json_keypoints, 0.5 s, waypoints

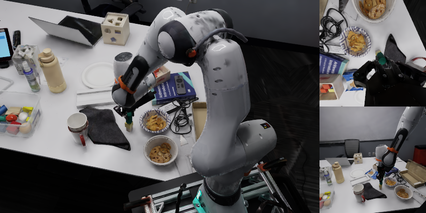R 486 212 116, -1 0 -100, -37 93 1, 31. Camera -365 333 1159, 62 -20 -76, -29 -96 1
{"arm": {"points": [487.5, 211.3, 235.9, 495.4, 188.0, 115.7, 476.8, 235.3, 116.1]}}

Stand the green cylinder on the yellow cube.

{"arm": {"points": [492.3, 215.6, 233.3, 495.6, 205.4, 113.4, 488.3, 224.3, 113.3]}}
